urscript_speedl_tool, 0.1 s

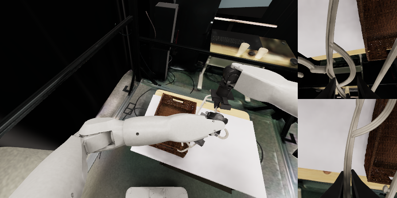R 378 572 380, 4 98 -19, -97 9 25, 11. L 294 580 274, 30 87 39, -80 1 60, 31. Base. Camera 849, 0 80 60, 100 0 0

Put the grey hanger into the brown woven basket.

speedl(in_tool([0.000, 0.000, 0.000, 0.00, 0.00, 0.00]), a=5) # right
rq_move(255) # right
speedl(in_tool([-0.036, 0.044, 0.040, -0.06, -0.05, -0.02]), a=5) # left
rq_move(168) # left
set_base([0.000, 0.000, 0.00])
